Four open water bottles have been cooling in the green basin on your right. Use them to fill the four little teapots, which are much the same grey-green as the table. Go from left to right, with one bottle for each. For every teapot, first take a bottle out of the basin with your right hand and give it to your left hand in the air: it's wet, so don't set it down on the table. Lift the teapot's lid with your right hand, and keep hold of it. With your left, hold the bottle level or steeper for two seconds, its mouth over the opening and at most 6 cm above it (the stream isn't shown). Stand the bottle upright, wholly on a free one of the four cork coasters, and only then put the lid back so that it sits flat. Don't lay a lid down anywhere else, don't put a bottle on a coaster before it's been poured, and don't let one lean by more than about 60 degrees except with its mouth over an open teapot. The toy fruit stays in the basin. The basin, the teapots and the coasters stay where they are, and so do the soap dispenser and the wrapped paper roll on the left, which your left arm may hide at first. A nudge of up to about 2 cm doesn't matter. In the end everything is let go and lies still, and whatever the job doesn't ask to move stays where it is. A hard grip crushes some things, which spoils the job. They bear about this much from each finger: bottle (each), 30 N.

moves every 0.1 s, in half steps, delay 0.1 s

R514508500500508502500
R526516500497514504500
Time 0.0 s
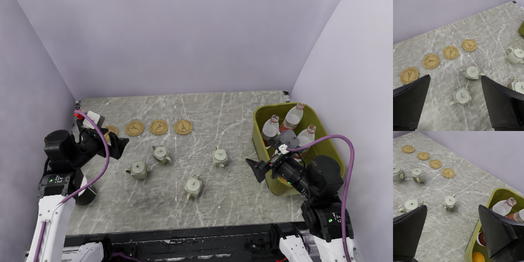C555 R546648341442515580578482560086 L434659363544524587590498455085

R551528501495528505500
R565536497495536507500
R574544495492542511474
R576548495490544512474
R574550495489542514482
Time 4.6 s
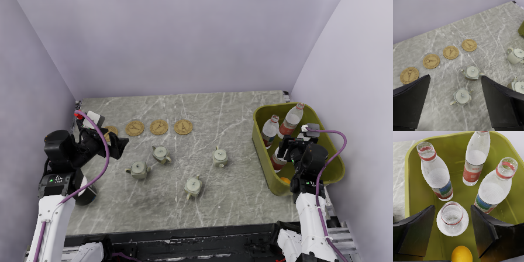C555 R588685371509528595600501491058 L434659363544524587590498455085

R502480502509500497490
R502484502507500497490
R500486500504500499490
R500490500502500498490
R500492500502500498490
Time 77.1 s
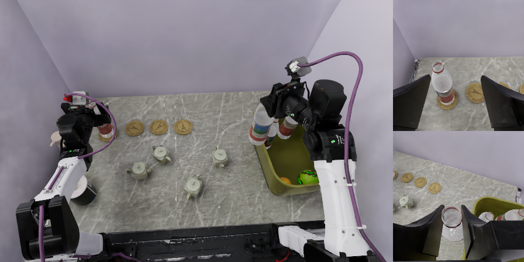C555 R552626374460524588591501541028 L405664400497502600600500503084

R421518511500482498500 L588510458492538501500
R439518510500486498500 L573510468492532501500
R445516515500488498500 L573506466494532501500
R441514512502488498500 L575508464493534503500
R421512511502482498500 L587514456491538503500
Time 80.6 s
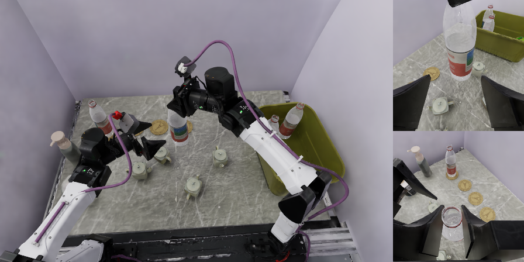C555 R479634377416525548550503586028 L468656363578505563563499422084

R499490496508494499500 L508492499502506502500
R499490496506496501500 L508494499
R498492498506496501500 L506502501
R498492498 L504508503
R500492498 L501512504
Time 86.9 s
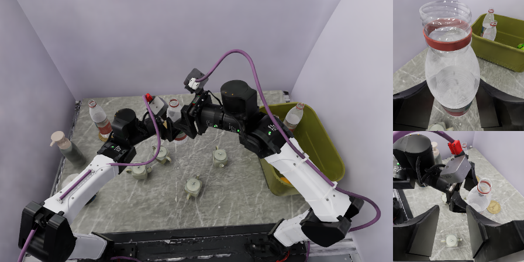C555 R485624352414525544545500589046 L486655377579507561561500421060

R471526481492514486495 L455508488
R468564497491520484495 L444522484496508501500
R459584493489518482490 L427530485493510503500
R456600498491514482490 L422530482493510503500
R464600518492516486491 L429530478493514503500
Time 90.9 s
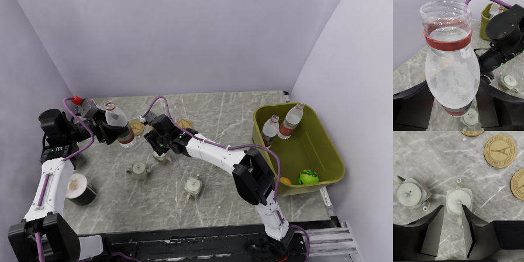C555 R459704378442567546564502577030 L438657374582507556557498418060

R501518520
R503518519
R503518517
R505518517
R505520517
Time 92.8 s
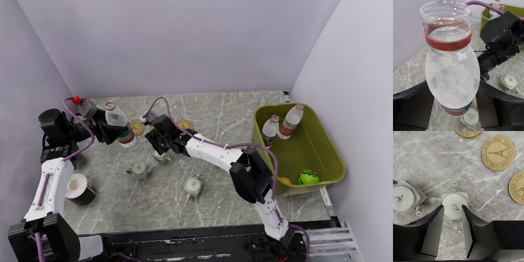C555 R459707381443567547563500577030 L438656374582507556557498418060

R502542500493500493500
R502544500493500493500
R502538502495500493500
R504530503495500495500
R502520502
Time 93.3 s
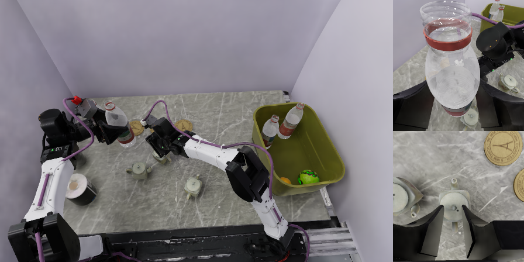C555 R459713381445570545563500577030 L438656374582507556557498418060

R502514502
R501508504
R501506504
R501506504
R501508504
R501506504
R501500504
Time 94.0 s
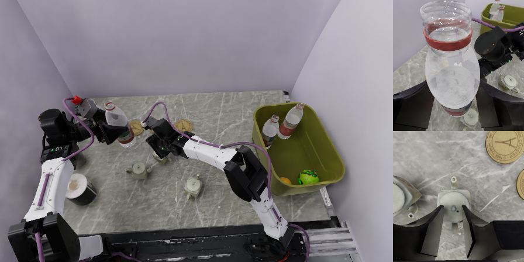C555 R459716381446571545563500577030 L438656374582507556557498418060

R502498502500500500494
R502500502500500498494
R500498500500500498488
R500500498500500500488
R500500498500500500488
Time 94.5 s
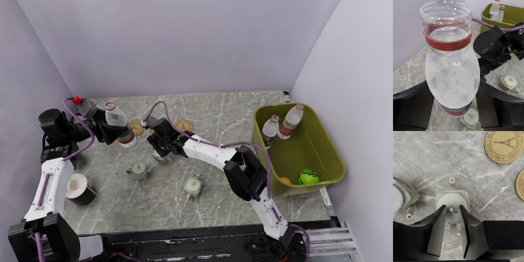C555 R459716382446571545564500577020 L438656374582507556557498418060

R500500498500500500491
R501500496500500500492
R501500496500500500494
R503502496500500498495
R503502496500500498495
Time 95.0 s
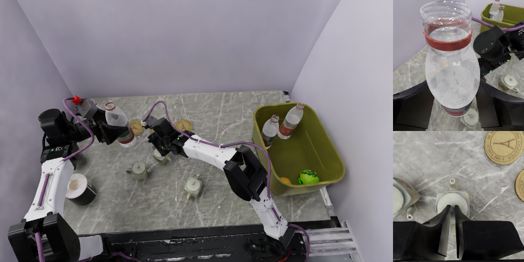C555 R459715382446571545564500577008 L438656374582507556557498418060

R503502496500500500495
R500490498500500502504
R500478498501500504500
R498466500505500505500
R498454500507500507500
R496444501508500510500
R495432503510500512500
R493410503513500517500
R493392505515500519500
R493368505518500523500
R493354507522500526500
R522370514515502519500
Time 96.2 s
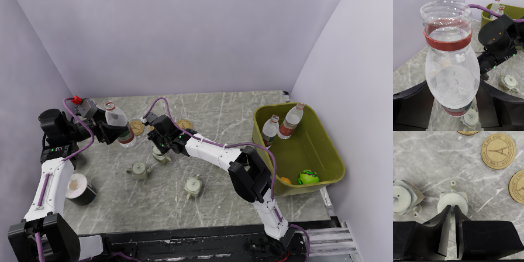C555 R459707382443567547563500577008 L438656374582507556557498418060

R549390523508504512500
R566416528503506505500
R580440532498508498500
R573452525495506495500
R560456516495504495500
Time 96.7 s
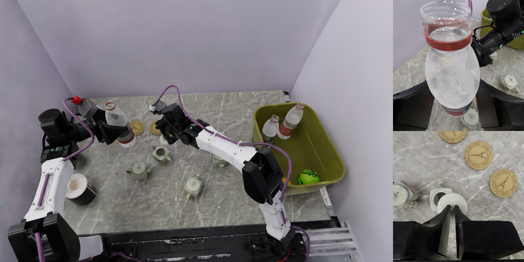C555 R469697386444566551567500574008 L438656374582507556557498418060

R547450512496500497500
R537444510502500500500
R521442508505498505500
R517444507505500505500
R515442509505500507500
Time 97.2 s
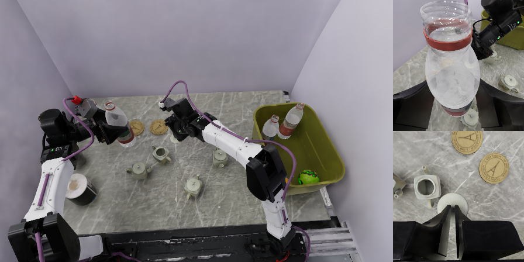C555 R478698388450573547569500573008 L438656374582507556557498418060

R514438511507500507500
R516438513507500507500
R516438513507500507500
R514438513507500507500
R510438512509500508500
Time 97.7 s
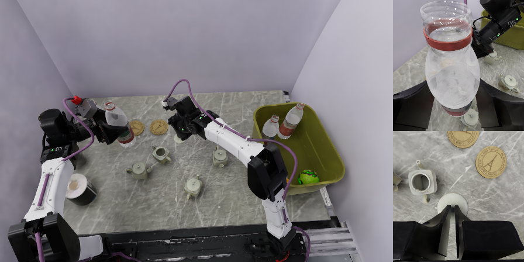C555 R482698389453575546569500572008 L438656374582507556557498418060

R505440509508500510500
R501442508510498510500
R497442508510498510500
R497442508510498510500
R497440508510500510500
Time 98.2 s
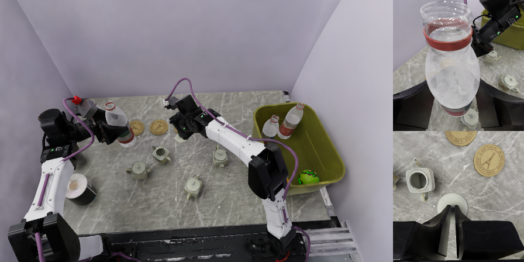C555 R483698389453576545569500572008 L438656374582507556557498418060

R497440508510500510500
R497444508510500510500
R497456508508500510500
R499478504505500505500
R497500504
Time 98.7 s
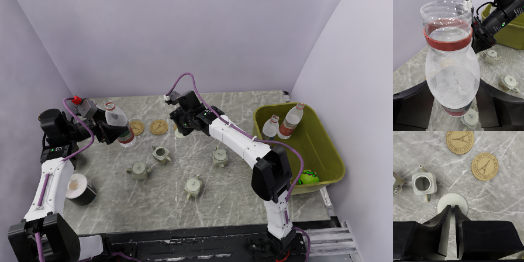C555 R483690390450572549569500572008 L438656374582507556557498418060

R495512503
R495514503
R495514503
R495514503
R498514502
R498516500
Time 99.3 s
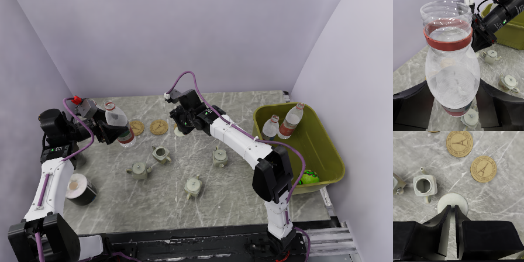C555 R483688390449570550570500572008 L438656374582507556557498418060

R500516500
R500516498
R500516498
R500514498
R500512498
R500508498
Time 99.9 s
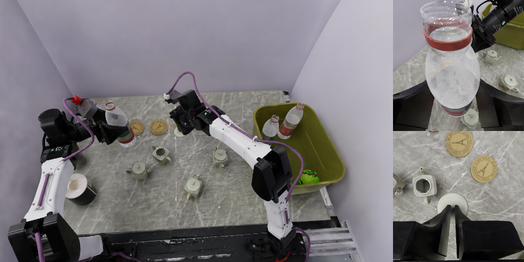C555 R483690391449571549569500572008 L438656374582507556557498418060

R502504498
R502504498
R502504498
L503516505503500507500
L507532509504500515500
L513560517507500528500
L518584523508500538500
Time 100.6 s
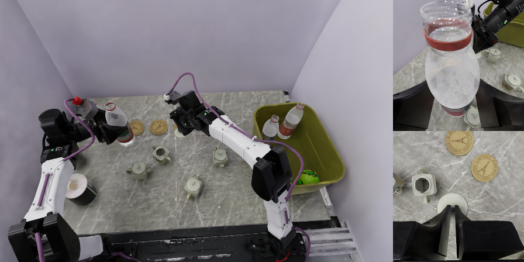C555 R483691390450571549569500572008 L437657375581508558557503418060

L523604528508500546500
L521612530510500550500
L511586520507498540500
L511588520507498542500
L511596518507498544500
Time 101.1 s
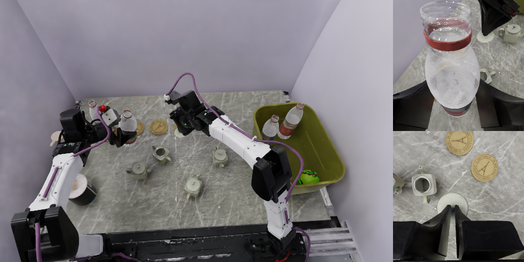C555 R483691390450571549569500572008 L441671380578523559554524419060

L512588512504500535500
L514602513502500537500
L511608516503498541500
L512588512502500533500
L516594515506502538500
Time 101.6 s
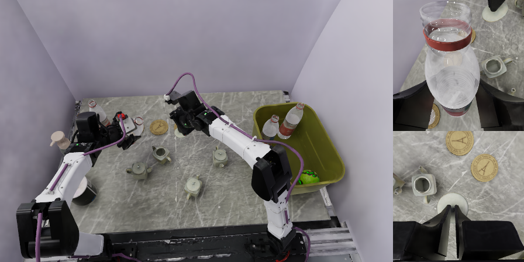C555 R483691390450571549569500572008 L444683383570537561547540421060

L508592522511500542500
L507574517510500534500
L505574515510500538500
L493566515513500543500
L483558515516500549500
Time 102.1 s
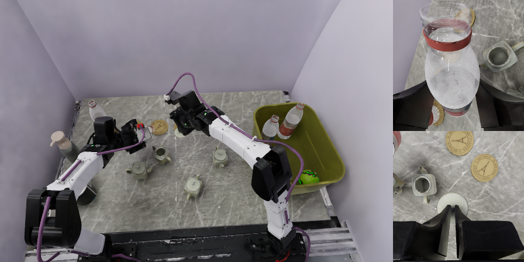C555 R483691390450571549569500572008 L446696386561549562537552423060

L480558511515500553500
L472554507515500555500
L471546505513500553500
L479538503511500542500
L480534501509500542500
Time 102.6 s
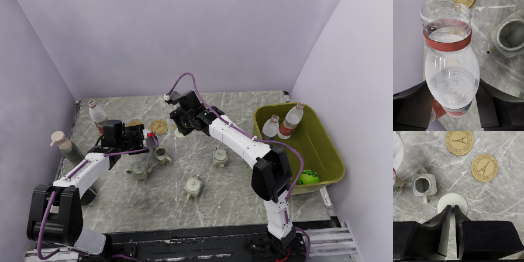C555 R483691390450571549569500572008 L442702389545559567519568429060

L482532501511500544500
L486528500508502536500
L488528498508502538500
L486528500507500540500
L488528498509500542500
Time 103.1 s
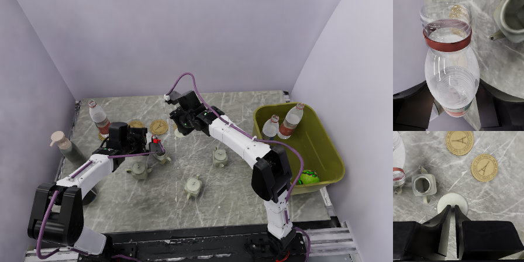C555 R483691390450571549569500572008 L439704390532563571503574433060

L490528498509500542500
L489528496509500542500
L490522498509498540500
L490520498509498540500
L492518499509498540500
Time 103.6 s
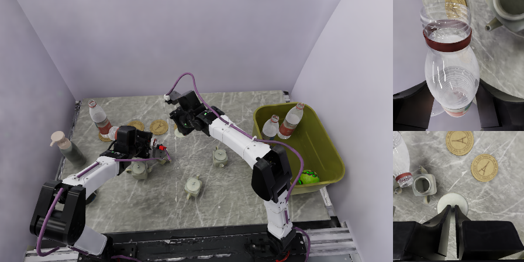C555 R483691390450571549569500572008 L438706390518564575485577438060

L492516499510498536500
L492516497508498534500
L492514497506498523500
L492512497503498517500
L495512495500500510500
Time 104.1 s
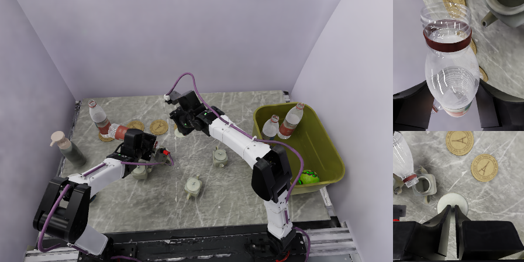C555 R483691390450571549569500572008 L438706390506562578471576441060

L497516493499500506500
L499516494
L499516494
L501516494
L503512494
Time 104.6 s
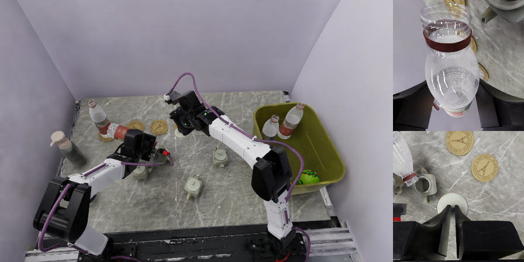C555 R483691390450571549569500572008 L437707390504562578470575442060

L503506496
hold
hold
hold
hold
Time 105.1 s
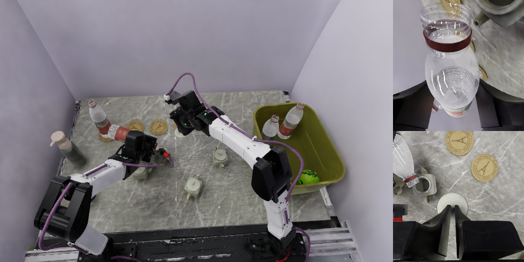C555 R483691390450571549569500572008 L437708390504563578469575441060

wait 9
L500500500497500491500
L500500500497500483500
L502498500493500472500
L504496499490500464500
L507492497487500455500
L514482498487502449500
L524470500488504441500
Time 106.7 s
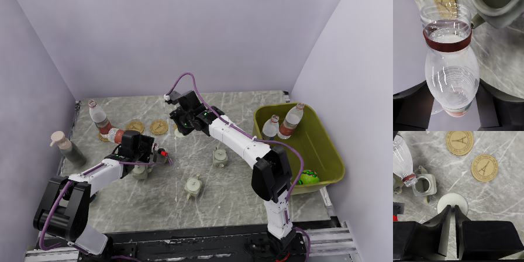C555 R483691390450571549569500572008 L436711389512566574479574437060

L530460503491504437500
L535458500489504435500
L539458497487504433500
L543454495487504433500
L546448494487504433500
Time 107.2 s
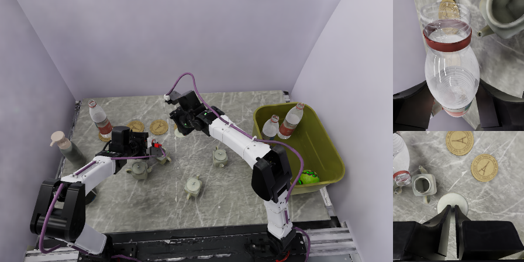C555 R483691390450571549569500572008 L438710388531565569504572430060

L550440492487506433500
L552434493487506433500
L540430505491498434500
L528428515495492434500
L508426536503480438500
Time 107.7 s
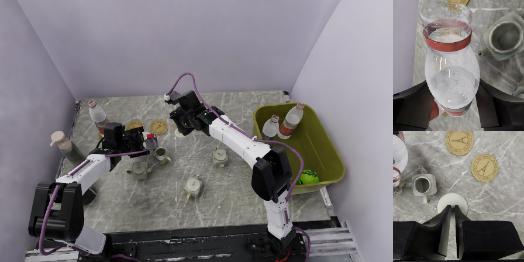C555 R483691390450571549569500572008 L443706387550557565528560425060

L497420554512472443500
L489422565515468446500
L482430568515466448500
L476440571513464449500
L469442574512460451500
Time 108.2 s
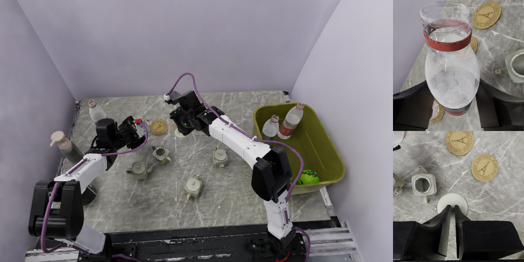C555 R483691390450571549569500572008 L441698395551539576558550436060

L464438577514458454500
L462428579516458454500
L460424580518456454500
L458426580518456452500
L456428578518454452500
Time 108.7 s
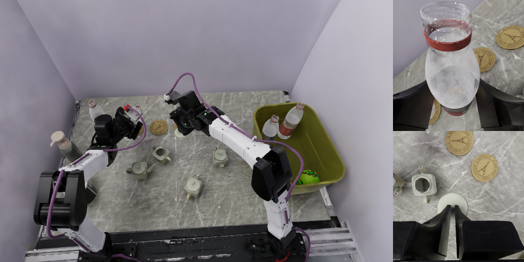C555 R483691390450571549569500572008 L435693406538526589582535455060

L454432575518454454500
L453436573518454454500
L453440573520456455500
R481510491500498502500 L457464570520458457500
R461520481502496502500 L460486566518458456500
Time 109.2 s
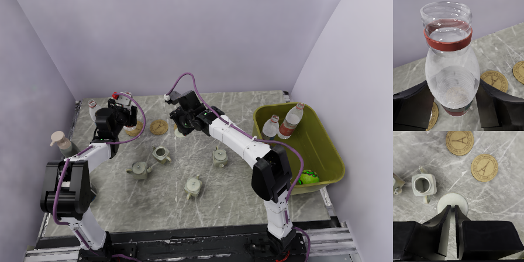C555 R483691390450571549569500572008 L429688418518515597597516480060

R440532471502494502500 L469516549516468468500
R419540462501492504500 L478532533514478476500
R411546460503492505500 L488536522515488484500
R418560470501494504500 L496528513516494491500
R432570480 L499522508514498492500
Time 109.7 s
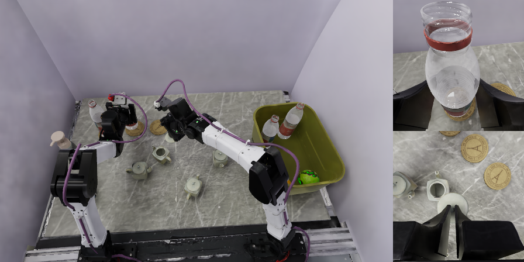C555 R472692384444568548565500576008 L423698424503511599600503497060

R446570487498500500500 L501512506511500494500
R455562490 L501502506511500494500
R461552491 L501498508511500496500
R468548497 L501502506509500495500
R478548500 L501508504507500497500
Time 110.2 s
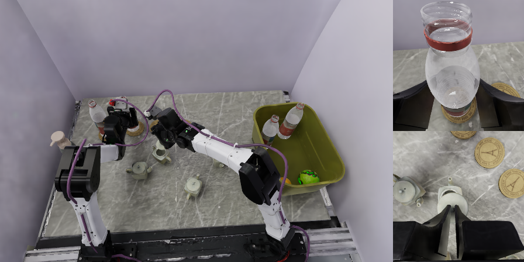C555 R463699381442567547563500578008 L423702425502508600600502497060

R483550503 L501508504505500497500
R487550504498502498500 L501508504505500497500
R487552502 L501506504505500497500
R487554502 L501506504505500497500
R488550500497500495500 L501506504505500497500
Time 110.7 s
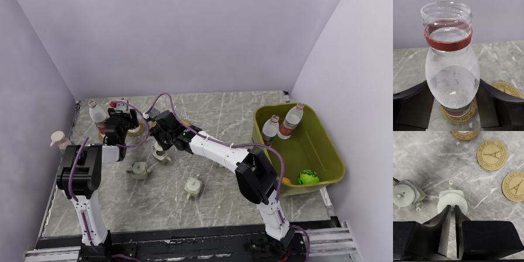C555 R461702382442566548563500577008 L423704425502508600600502497060

R490544498497500495500 L502504502
R492538497497500495500 L502504502
R492536497497500495500 L502504502
R494536497497500495500 L502504502
R495536495495500493500 L502504502
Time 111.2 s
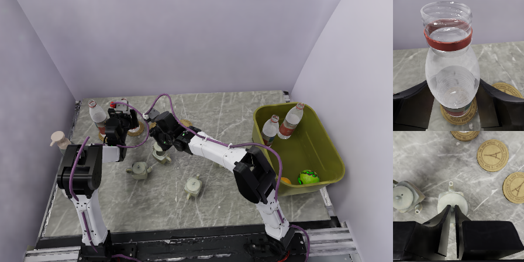C555 R461704382441565548563500577008 L423704425502506600600502498060

R495534495495500493500 L502504502
R497524495 L500504502
R498506498
R500490500 L500504500
R502486502 L500504500
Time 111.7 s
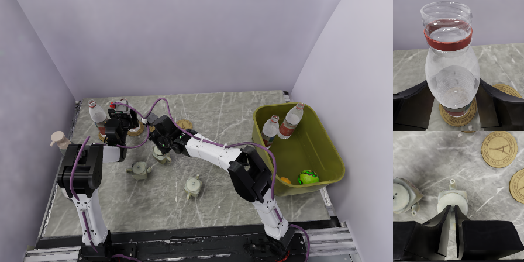C555 R460710382444569546563500578008 L423704425502505600600501498060

R500486502
R500484502 L500504500
R498484502
R498486502
R500490502
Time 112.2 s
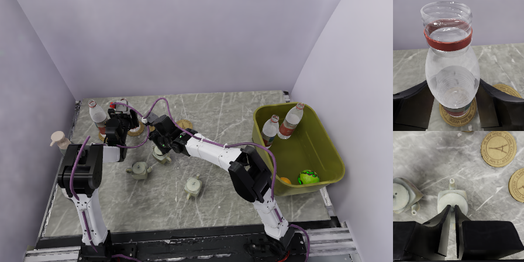C555 R460710382444569546563500577008 L423704425502505600600501498060

R500492502
R500492500
R500492502
R500492502
R500492502
R500494500
R500496500
R500496500
R502496500
R502496500
R500496500 L500502500498500500526
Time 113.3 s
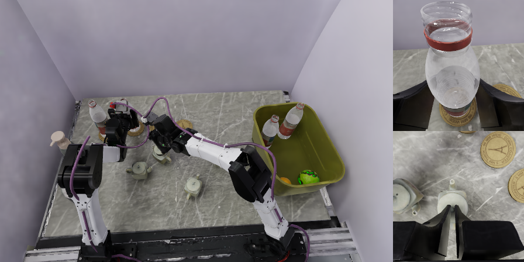C555 R460709382444569546563500577008 L423704425502505600600501498060

R500496500 L500502500498500500526
R500496500 L500500500500500500520
R500496500 L500492500
L500486502
L500486502
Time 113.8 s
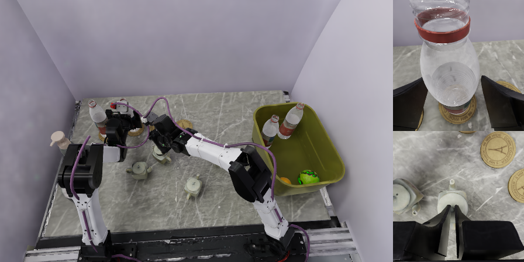C555 R460709382444569546563500577008 L423707425502508600600501498084

L500486502
L499470492
L501450484
L499424471
L499398461
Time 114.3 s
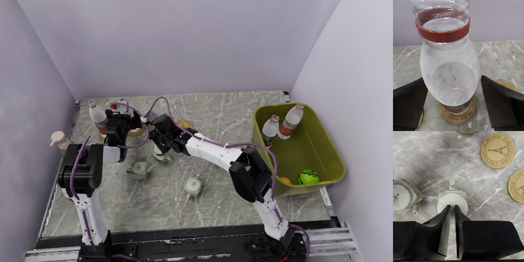C555 R460708382444568546563500577008 L423706425502508600600501498084

R500508498 L499378459
R498514498 L499376461
R498518498 L501402462
R498522498498500498500 L500424464494500501500
R499526496 L500438467492500501500
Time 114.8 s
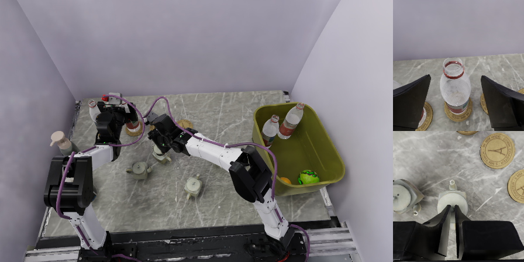C555 R460708382443568547563500577008 L423685419502502600600501498084

R501530496 L499442471492500501500
R501532496497500495500 L500440478
R501534496 L501444484
R501538496495500495500 L500446486
R501540496495500495500 L498452486
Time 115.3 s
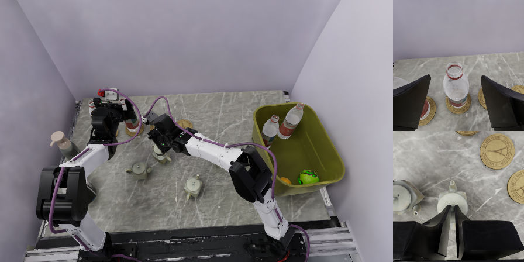C555 R460708382443568547563500577008 L423678416502507600600501498084

R501542496495500495500 L498450486
R501544494495500495500 L500446486
R501546494495500493500 L500442486506500499500
R501548494495500493500 L500444488506500499500
R501552494493500493500 L500452490506500499500
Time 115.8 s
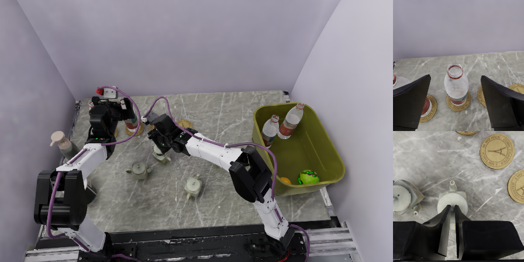C555 R460708382443568547563500577008 L423676414502509600600501498084

R501558494493500493500 L499456492506500499500
R501556494493500493500 L499460492506500499500
R501556494493500491500 L499460492506500499500
R503556494493500491500 L501460492506500499500
R501556494493500491500 L501462494508500499500
